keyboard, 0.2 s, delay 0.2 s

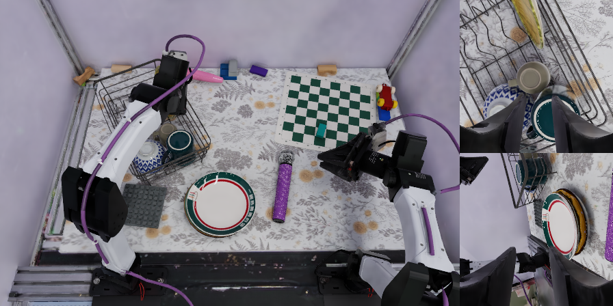R 253 759 424, -73 35 58, 35 93 -12, 36. L -153 761 597, -9 70 71, 99 13 0, 26. Camera 979, 1 87 50, 100 -1 0

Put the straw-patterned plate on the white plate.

L> a6 f1 w14 k1 q3 l3
